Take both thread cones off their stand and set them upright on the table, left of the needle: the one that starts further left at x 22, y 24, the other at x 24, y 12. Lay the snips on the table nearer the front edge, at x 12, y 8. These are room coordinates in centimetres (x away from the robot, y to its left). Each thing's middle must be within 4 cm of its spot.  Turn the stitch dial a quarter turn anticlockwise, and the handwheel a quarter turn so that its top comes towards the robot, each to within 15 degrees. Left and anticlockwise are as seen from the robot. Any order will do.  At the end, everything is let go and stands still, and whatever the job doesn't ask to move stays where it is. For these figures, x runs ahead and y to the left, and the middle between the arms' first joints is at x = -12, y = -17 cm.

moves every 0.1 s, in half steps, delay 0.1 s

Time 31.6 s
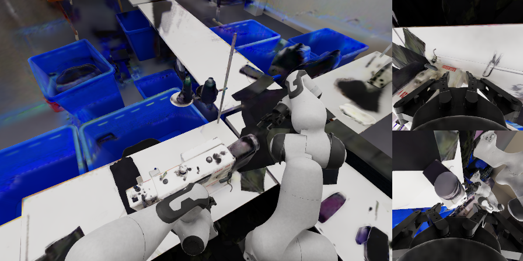C554 R590680382424535445518430431085e596628319 L509724297514582555415538464044e445591221

R495580529446526527500 L394582471473508557500
R484578517451524524500 L418584481477504546500
R473570508455522524500 L443582487479504536500
R478540504468514515500 L471562486483500519500
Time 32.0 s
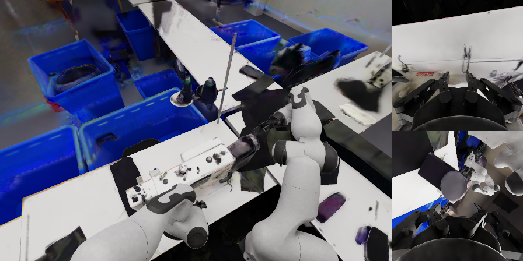C554 R590693386413509451521418447085e606646323 L493734295491588546406509466044e448590221

R484514503479508507500 L489540492489498510500
R492496503488504502500 L496518499494498503500
R497486507492504499500 L497506505
R499484506491504497500 L495500505
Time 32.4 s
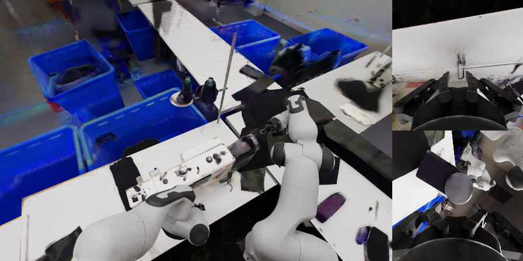C554 R587698386412500453525415453085e606651324 L491740293488590541406502467044e444594227

R499486506491504497500 L495498505
R499488504494504499500 L494498503
R501494504 L494498501
L496496501
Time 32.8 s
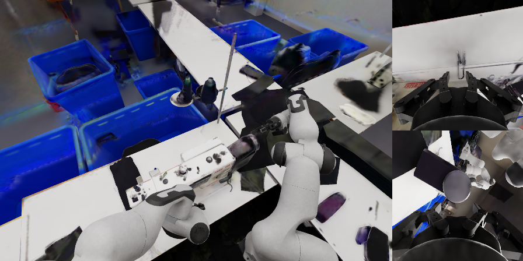C554 R587696387411500453524414456085e607650323 L491741293487590541406502466044e444594228

R498504500 L496496499
R498506500 L496496499
R496504499 L496494501
L496494501
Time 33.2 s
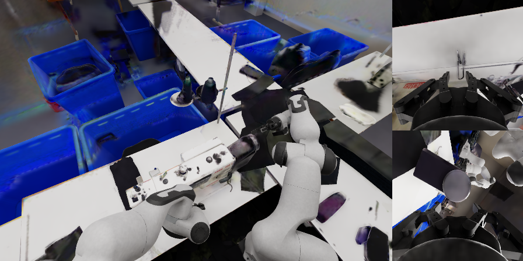C554 R588696387411499455523413456085e607649323 L491741293486590540406501466044e444594228

L496494501
L496494501
L498496498
L498498498
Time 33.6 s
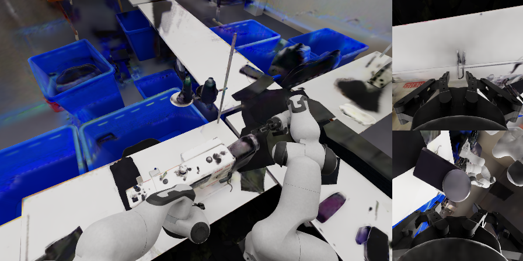C554 R587696387411499455523413456085e607649323 L491740294486590541406501466044e445594228

L499500496
R500504498 L501500494
R500504498 L501502494
R500504498 L501502494
R502504498 L501502494
R502504498 L501500496
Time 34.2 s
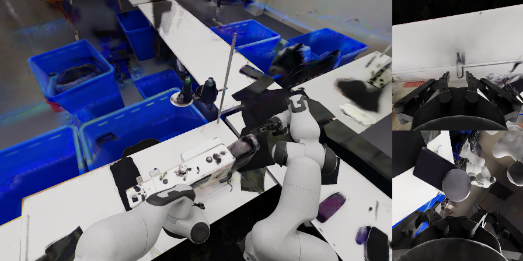C554 R587696387411499455523413456085e607649323 L490740294486590541406501466044e445594227

R502504498
R502504498
R502504498
R497504494 L496502499
R493502493 L494506499
R489502492 L489508498
